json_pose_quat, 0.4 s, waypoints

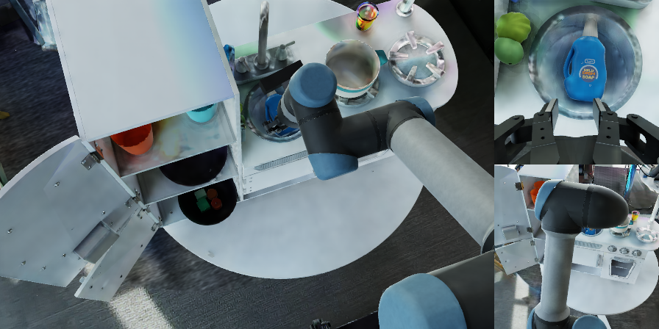R 672 106 57, 17 2 -99, 15 -99 0, 40. Camera 311 338 1119, 27 -10 -96, -35 -94 0
{"arm": {"position": [0.672, 0.106, 0.057], "rotation": [0.005, -0.994, -0.073, -0.086], "gripper": 0.040}}

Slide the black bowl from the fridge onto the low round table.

{"arm": {"position": [0.522, 0.132, 0.037], "rotation": [0.030, -0.955, -0.282, -0.081]}}
